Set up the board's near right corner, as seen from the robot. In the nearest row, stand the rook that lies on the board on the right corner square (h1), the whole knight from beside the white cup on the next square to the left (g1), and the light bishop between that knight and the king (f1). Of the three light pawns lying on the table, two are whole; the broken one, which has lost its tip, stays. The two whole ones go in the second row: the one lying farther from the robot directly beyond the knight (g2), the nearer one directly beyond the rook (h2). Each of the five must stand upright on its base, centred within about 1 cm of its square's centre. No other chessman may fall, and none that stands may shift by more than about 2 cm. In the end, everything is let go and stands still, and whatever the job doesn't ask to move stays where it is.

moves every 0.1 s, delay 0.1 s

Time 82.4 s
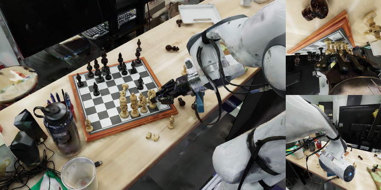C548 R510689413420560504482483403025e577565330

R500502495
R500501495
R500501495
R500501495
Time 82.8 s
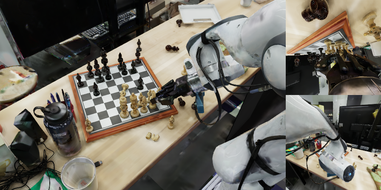C548 R510689412420560504482483403025e577565330

R501500496
R502499498
R502498499
R502498500
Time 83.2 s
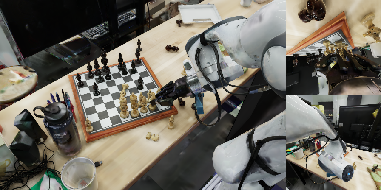C548 R510690411420560504483483403025e576565330

R502498500
R502498500
R501498500
hold
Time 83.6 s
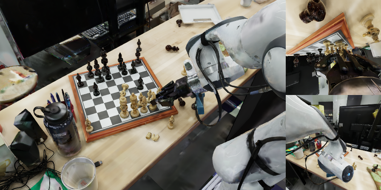C548 R511689411420560504482483403025e577565329

hold
hold
hold
hold
R499500500499500501514
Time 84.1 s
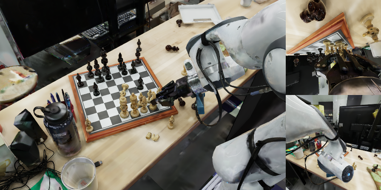C548 R511689411420560505482484403025e577565328

R499500500499500501508
R499500500499500501508
hold
hold
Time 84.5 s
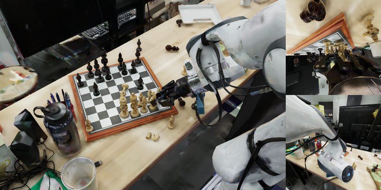C548 R511689411420560505482484403033e577565328

hold
hold
hold
hold
hold
